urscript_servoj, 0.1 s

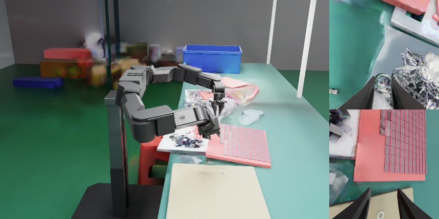R joints -77 70 75 -97 -50 53 31, 552 -296 147, 41 47 -79, 91 -9 42, 41. L joints 82 -44 -91 69 79 -52 -67, 614 250 58, 0 -20 -98, -98 -20 4, 25. Torso joints 120. Base. Camera 416 -1746 811, -7 94 -34, 100 7 0
servoj([-1.3511, 1.2180, 1.3003, -1.6916, -0.8663, 0.9242, 0.5494]) # right
rq_move(150) # right
servoj([1.4249, -0.7620, -1.5950, 1.2035, 1.3828, -0.9147, -1.1765]) # left
rq_move(192) # left
set_torso([0.120])
set_base([0.000, 0.000, 0.0000])

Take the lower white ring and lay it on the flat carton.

servoj([-1.3139, 1.2360, 1.2695, -1.7681, -0.8197, 0.8689, 0.4353]) # right
rq_move(147) # right
servoj([1.4249, -0.8139, -1.5626, 1.2805, 1.4362, -0.8578, -1.1336]) # left
rq_move(204) # left
